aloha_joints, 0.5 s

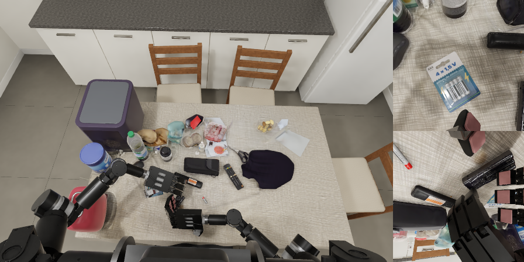R joints 113 -91 -141 -67 -79 -42 33, 284 57 49, -11 41 -90, 63 73 25, 71, tips -28 91 161, -15 165 190, -20 186 163, -16 207 136. L joints 38 70 144 73 75 69 81, 381 201 83, -71 -6 -70, -56 64 52, 115, tips -31 -93 163, 49 -213 208, 42 -241 185, 42 -259 153. Camera 79 -17 1371, 47 1 -88, 3 -100 0
[0.667, 1.216, 2.512, 1.268, 1.315, 1.202, 1.414, 0.94, -0.031, -0.093, 0.163, 0.049, -0.213, 0.208, 0.042, -0.241, 0.185, 0.042, -0.259, 0.153, 1.980, -1.595, -2.468, -1.163, -1.383, -0.741, 0.579, 0.61, -0.028, 0.091, 0.161, -0.015, 0.165, 0.190, -0.020, 0.186, 0.163, -0.016, 0.207, 0.136]

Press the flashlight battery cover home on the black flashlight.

[0.667, 1.216, 2.512, 1.268, 1.315, 1.202, 1.414, 0.94, -0.031, -0.093, 0.163, 0.048, -0.213, 0.208, 0.042, -0.241, 0.185, 0.041, -0.259, 0.152, 1.984, -1.601, -2.468, -1.136, -1.362, -0.745, 0.550, 0.60, -0.028, 0.091, 0.161, -0.013, 0.164, 0.189, -0.020, 0.186, 0.163, -0.016, 0.207, 0.137]
